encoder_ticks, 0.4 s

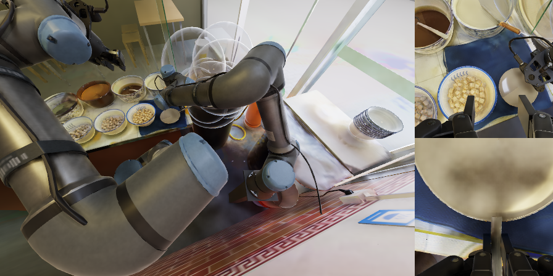R joints -34 -127 -84 -62 86 -67, 511 169 42, 4 -8 -100, 85 53 -1, 11. L joints -46 -54 -110 -84 69 41, 383 361 430, 49 -2 -87, -3 -100 0, 43. Camera -134 -2 747, 50 -2 -86, 0 -100 2
1659,604,1093,1346,3023,1286,11,1529,1429,799,1089,2836,2512,43

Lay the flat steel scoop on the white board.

1627,692,1086,1266,3025,1351,0,1529,1429,799,1089,2836,2512,42
